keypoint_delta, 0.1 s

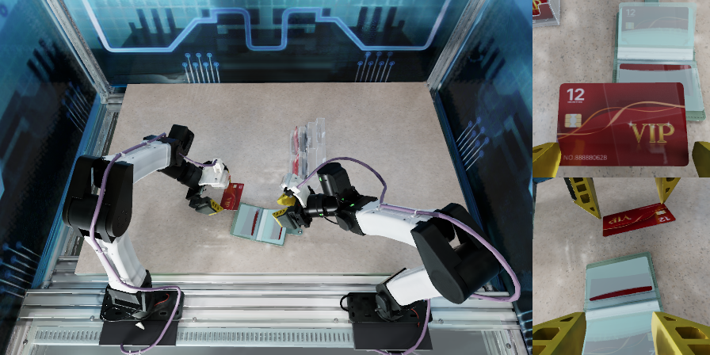R 27 834 398, -85 50 17, 30 18 94, 40. L -128 860 456, 69 71 -12, -18 1 -98, 84. Camera 933, -1 86 51, 100 1 0

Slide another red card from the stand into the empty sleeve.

R519525481519533495511510508 L517498483473518502477523487
